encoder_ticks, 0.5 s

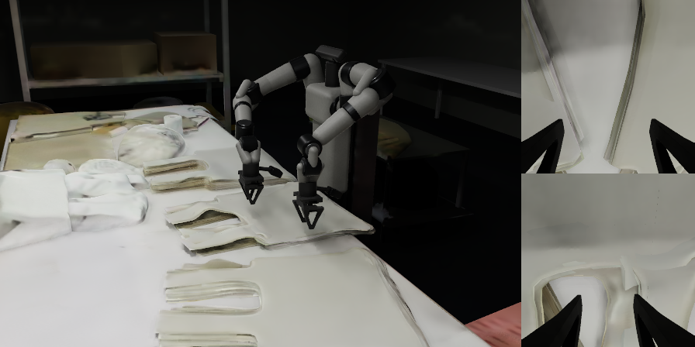R joints -69 0 -78 -81 -23 -13 -77, 373 164 112, 0 0 -100, 6 100 0, 42. L joints -89 77 -108 -100 -81 -50 -13, 262 388 103, 3 13 -99, 11 98 13, 69. Camera 937 1751 820, -33 -88 -34, -94 35 0
1258,2047,1164,1130,1785,1898,1171,42,1031,2929,822,912,1126,1475,1897,69

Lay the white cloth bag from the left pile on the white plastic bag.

1260,2031,1163,1140,1783,1918,1163,43,1039,2920,828,938,1099,1470,1931,70
